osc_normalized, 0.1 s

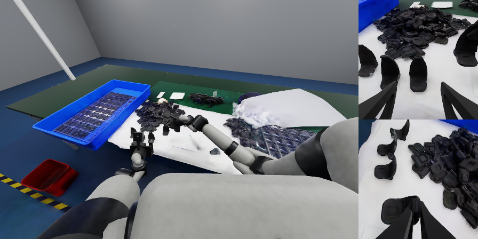R 504 148 101, 23 75 -62, 97 -12 22, 8. L 400 251 86, 93 -1 -36, -1 -100 -1, 57. Base. Camera 64 62 595, 71 1 -70, 2 -100 0

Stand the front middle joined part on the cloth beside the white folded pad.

[-0.019, 0.031, -0.047, -0.004, 0.011, 0.042, 1.00, 0.000, 0.000, 0.000, 0.000, 0.000, 0.000, -0.30, 0.000, 0.000, 0.000]
